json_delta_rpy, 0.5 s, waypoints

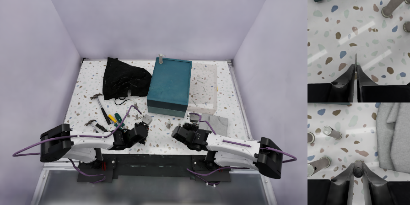R 153 -187 55, 70 -6 -71, -9 -100 0, 13. L 151 45 49, 62 -45 -64, -52 -85 10, 2. Camera -184 -15 979, 50 2 -87, 2 -100 -1

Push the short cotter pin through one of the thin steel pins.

{"right": {"position": {"x": 10.9, "y": 5.8, "z": 1.5}, "rotation": {"roll": 0.6, "pitch": -0.7, "yaw": 0.5}, "grip": 0.00}, "left": {"position": {"x": 34.6, "y": 15.6, "z": 56.5}, "rotation": {"roll": -8.7, "pitch": 6.8, "yaw": -14.4}, "grip": 0.00}}
